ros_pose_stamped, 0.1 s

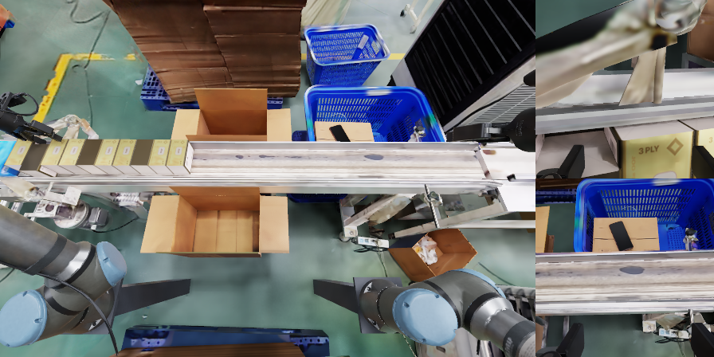R 373 -543 414, 46 -2 -89, -2 -100 1, 88. L 569 745 82, 0 -29 -96, 0 -96 29, 87. Camera 102 -91 816, 39 -1 -92, 0 -100 1
right_pose: {position: {x: 0.3732, y: -0.5426, z: 0.4141}, orientation: {x: 0.972, y: -0.010, z: 0.235, w: 0.007}}
right_gripper: {position: 0.0876}
left_pose: {position: {x: 0.5685, y: 0.7445, z: 0.0816}, orientation: {x: 0.989, y: 0.000, z: -0.002, w: 0.149}}
left_gripper: {position: 0.0870}

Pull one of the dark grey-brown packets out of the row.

left_pose: {position: {x: 0.5630, y: 0.7447, z: 0.0918}, orientation: {x: 0.989, y: 0.000, z: -0.002, w: 0.148}}
